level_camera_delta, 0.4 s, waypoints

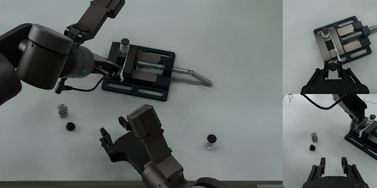R -25 687 327, -54 38 75, 81 0 58, 37. L -39 650 455, 31 80 51, 85 0 -52, 18. Camera 735, 4 86 51, 100 -4 0

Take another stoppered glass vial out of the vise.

R500500501500500500499 L485512452500531500487
